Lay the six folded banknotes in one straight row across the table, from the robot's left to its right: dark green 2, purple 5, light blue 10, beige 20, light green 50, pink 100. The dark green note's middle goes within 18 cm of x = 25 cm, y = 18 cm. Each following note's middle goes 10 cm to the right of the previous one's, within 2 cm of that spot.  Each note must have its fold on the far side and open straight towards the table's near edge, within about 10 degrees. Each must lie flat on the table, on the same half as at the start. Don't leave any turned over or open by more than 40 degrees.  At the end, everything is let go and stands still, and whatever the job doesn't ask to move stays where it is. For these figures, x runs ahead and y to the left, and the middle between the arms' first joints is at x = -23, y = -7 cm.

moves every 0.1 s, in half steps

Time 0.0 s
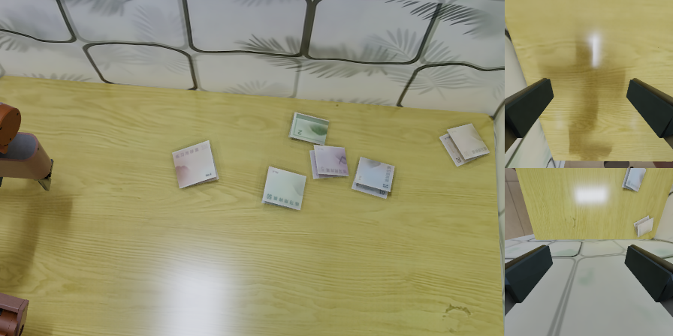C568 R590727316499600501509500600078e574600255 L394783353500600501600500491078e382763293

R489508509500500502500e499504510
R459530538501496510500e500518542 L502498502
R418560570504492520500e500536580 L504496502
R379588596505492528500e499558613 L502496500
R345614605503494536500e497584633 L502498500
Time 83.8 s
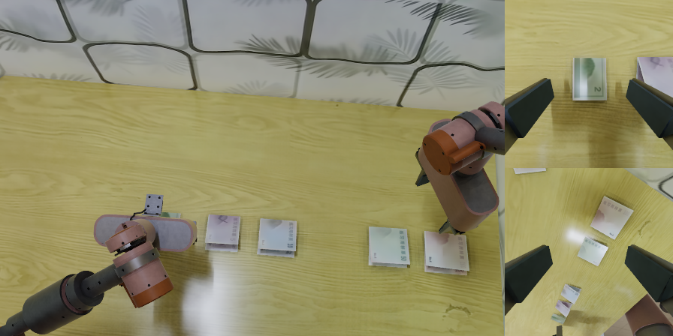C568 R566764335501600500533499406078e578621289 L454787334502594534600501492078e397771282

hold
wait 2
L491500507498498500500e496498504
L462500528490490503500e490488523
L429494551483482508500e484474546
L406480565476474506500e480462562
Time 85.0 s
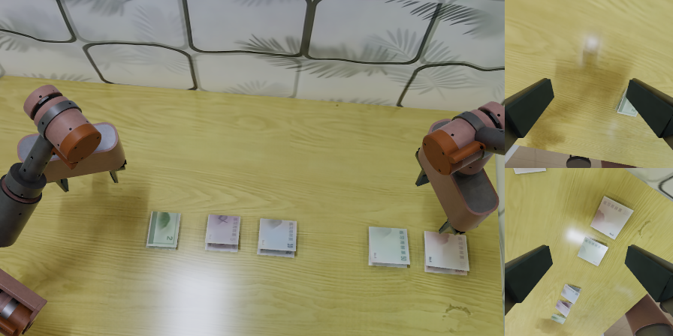C568 R566764335501600500533499406078e578621289 L424776352499600501598501520078e390757302

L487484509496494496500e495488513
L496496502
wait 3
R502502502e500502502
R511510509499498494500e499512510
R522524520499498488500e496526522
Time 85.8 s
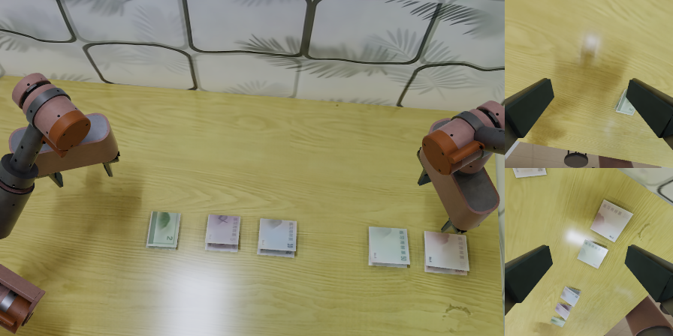C568 R568765336503600499533498406078e577623290 L423775353500600500598500522078e390756303

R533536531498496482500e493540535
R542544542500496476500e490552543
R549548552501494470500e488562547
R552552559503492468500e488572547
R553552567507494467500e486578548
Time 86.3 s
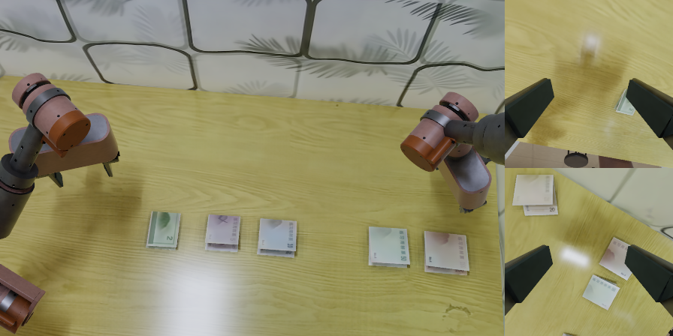C568 R580776349527596502535492407078e575638301 L423775353500600500598500522078e390756303

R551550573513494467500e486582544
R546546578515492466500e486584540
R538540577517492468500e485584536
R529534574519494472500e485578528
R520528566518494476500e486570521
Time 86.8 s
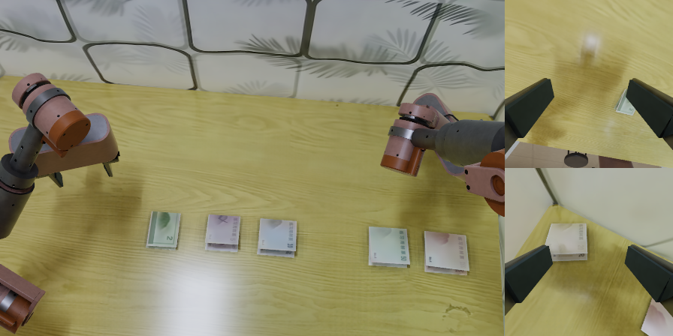C568 R591785369552583518538496407078e572657309 L423775353500600500598500522078e390756303

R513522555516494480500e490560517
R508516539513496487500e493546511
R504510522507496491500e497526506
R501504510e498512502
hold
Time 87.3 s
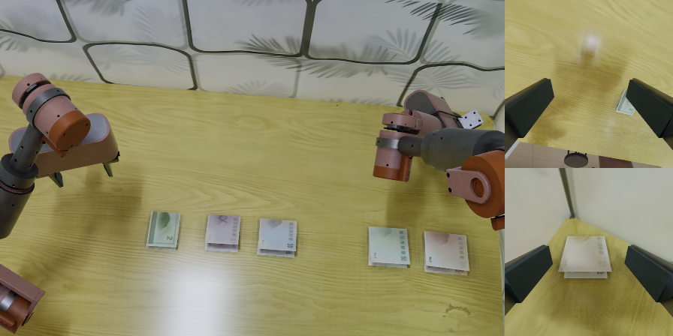C568 R593788376559577526540500408078e571666312 L423775353500600500598500522078e390756303

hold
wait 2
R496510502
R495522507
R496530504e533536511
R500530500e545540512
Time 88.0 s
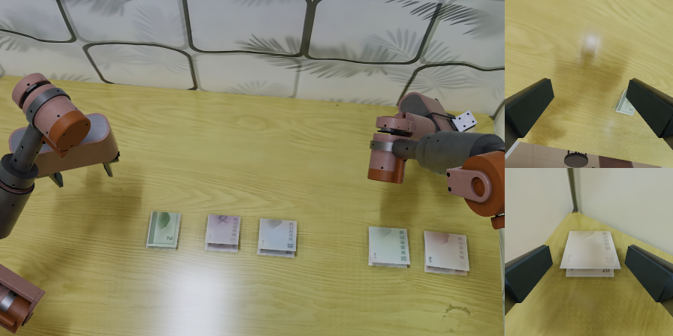C568 R591792377560576526541499409078e572671313 L423775353500600500598500522078e390756303

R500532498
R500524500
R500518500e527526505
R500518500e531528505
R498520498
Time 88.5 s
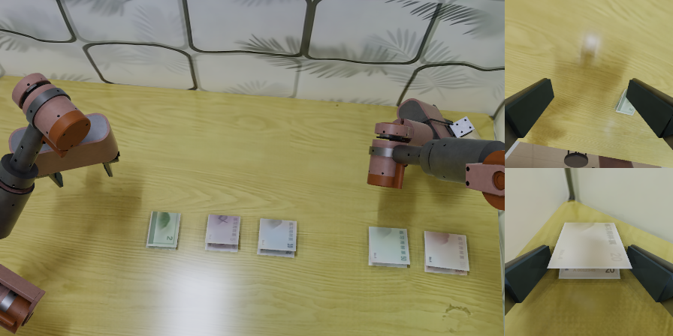C568 R592798377559576526541499409078e579678315 L423775353500600500598500522078e390756303

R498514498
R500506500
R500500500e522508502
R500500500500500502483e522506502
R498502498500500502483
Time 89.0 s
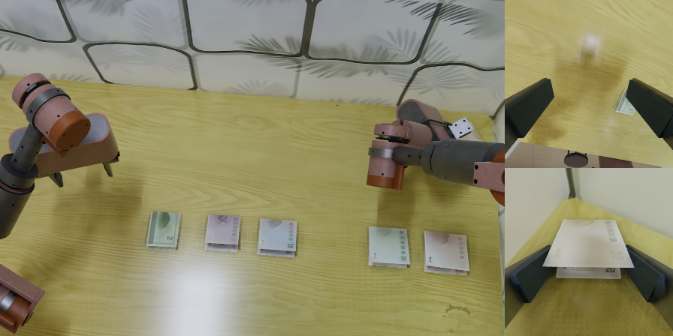C568 R592798377559576526541500409067e581680315 L423775353500600500598500522078e390756303

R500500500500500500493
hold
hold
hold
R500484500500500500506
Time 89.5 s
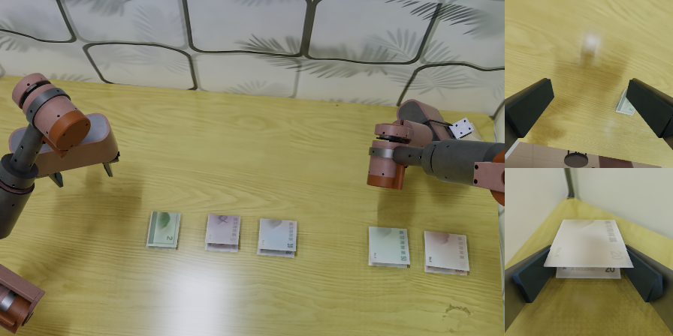C568 R592798377559576526541500409065e581679315 L423775353500600500598500522078e390756303

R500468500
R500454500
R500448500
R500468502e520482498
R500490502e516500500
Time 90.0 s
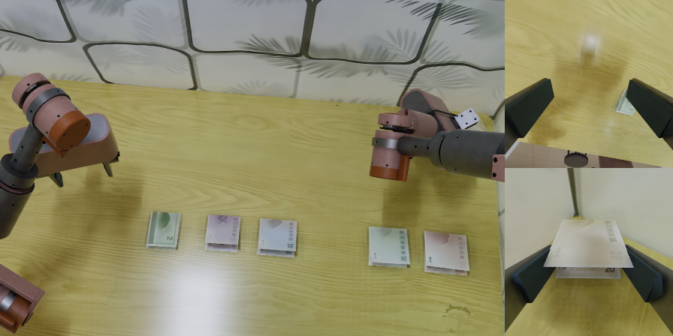C568 R591789377559576526541500409065e583672314 L423775353500600500598500522078e390756303

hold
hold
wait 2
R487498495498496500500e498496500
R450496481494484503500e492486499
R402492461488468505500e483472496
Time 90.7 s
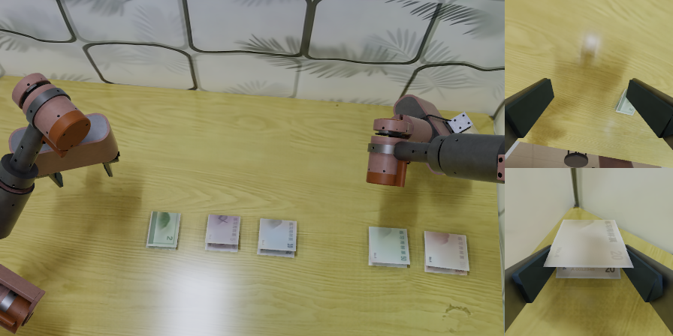C568 R585789374556578528547497412065e583671314 L423775353500600500598500522078e390756303

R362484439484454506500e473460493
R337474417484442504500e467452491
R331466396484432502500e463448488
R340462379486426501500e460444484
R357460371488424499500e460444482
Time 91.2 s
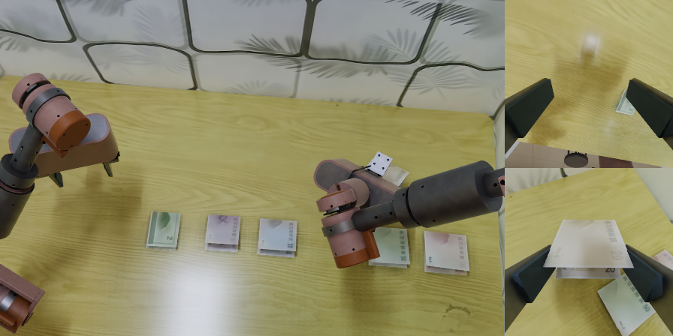C568 R546782350535584542587488452065e575659311 L423775353500600500598500522078e390756303

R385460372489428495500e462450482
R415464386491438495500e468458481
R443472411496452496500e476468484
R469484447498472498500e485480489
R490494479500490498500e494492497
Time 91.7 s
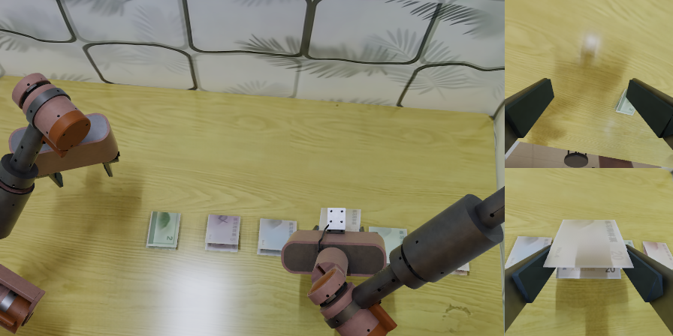C568 R530776328518586549598484492065e569651308 L423775353500600500598500522078e390756303

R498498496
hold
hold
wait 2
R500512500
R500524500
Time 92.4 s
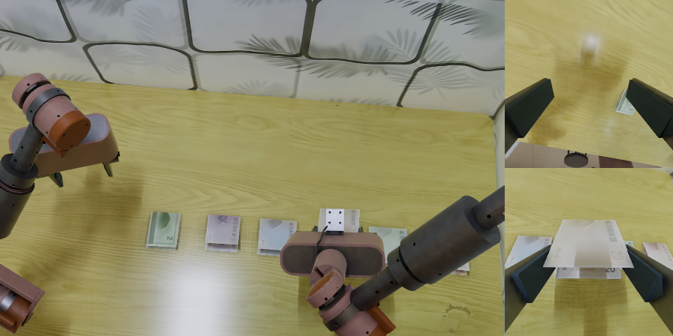C568 R529777328518585549598483492065e568652308 L423775353500600500598500522078e390756303

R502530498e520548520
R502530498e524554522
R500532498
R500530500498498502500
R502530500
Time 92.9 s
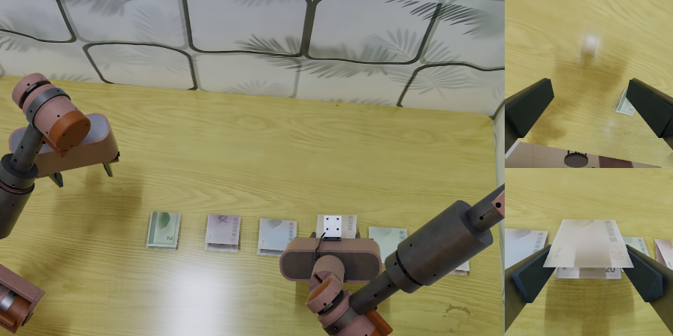C568 R529784327517585549598484494065e570662311 L423775353500600500598500522078e390756303

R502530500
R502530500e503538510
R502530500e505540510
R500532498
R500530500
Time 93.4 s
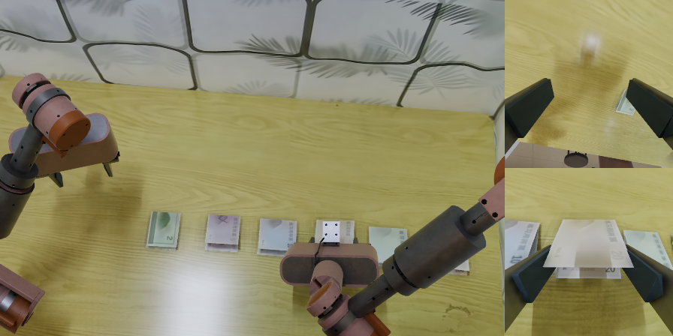C568 R529792328517586549599484494065e570670313 L423775353500600500598500522078e390756303

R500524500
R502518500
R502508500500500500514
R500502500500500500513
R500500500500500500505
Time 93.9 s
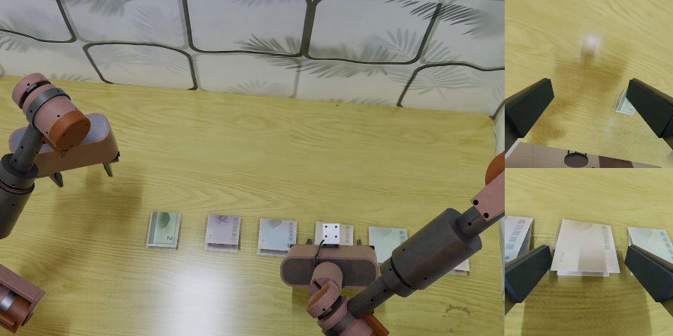C568 R530794328517586549598484494078e570672313 L423775353500600500598500522078e390756303

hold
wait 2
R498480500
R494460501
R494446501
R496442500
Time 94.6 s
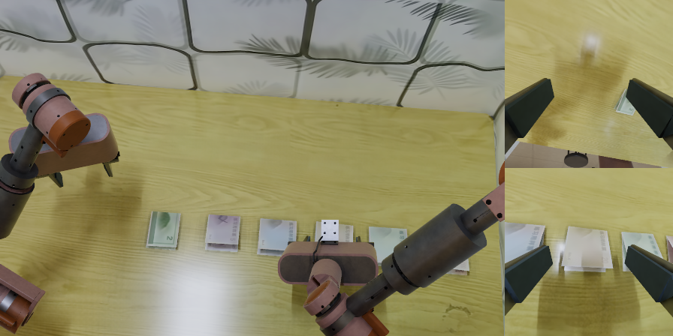C568 R528787327517586549599484494078e570667313 L423775353500600500598500522078e390756303

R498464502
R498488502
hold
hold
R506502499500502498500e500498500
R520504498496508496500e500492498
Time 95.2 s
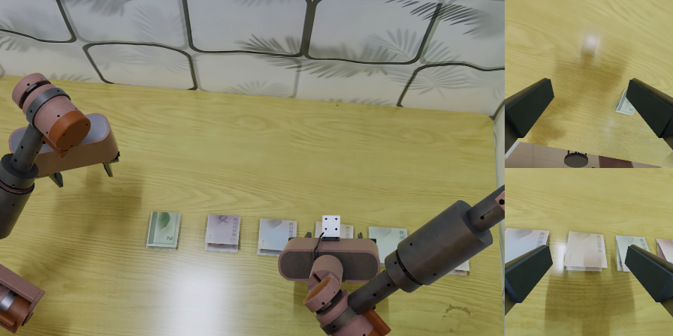C568 R529784327518586548598483492078e571663312 L423775353500600500598500522078e390756303

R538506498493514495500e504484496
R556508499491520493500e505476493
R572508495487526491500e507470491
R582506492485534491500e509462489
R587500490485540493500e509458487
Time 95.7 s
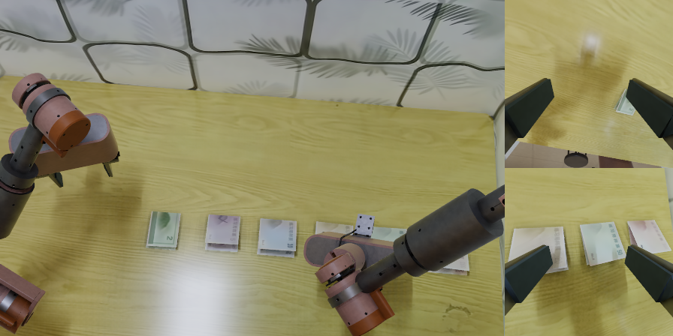C568 R546786325533589532593475473078e572656310 L423775353500600500598500522078e390756303

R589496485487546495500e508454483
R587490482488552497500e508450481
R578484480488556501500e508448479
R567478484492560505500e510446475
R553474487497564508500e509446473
